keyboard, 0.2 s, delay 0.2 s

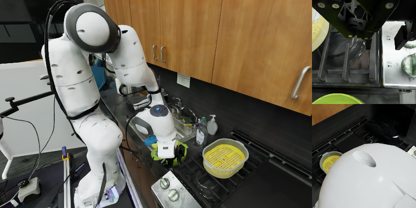R 70 610 510, 21 97 9, -80 22 -56, 43. Camera 912, -2 46 89, 100 4 0

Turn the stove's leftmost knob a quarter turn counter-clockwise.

> a1 f1 x1
